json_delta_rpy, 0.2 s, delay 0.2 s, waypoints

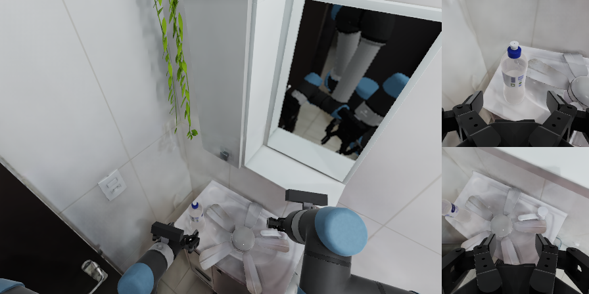R 307 -230 337, 44 -8 -89, -41 -90 -12, 54. L 467 42 179, 63 -48 -61, -61 -80 1, 85. Camera 91 36 958, 66 -23 -72, -33 -94 0

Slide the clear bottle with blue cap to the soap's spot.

{"done": true}
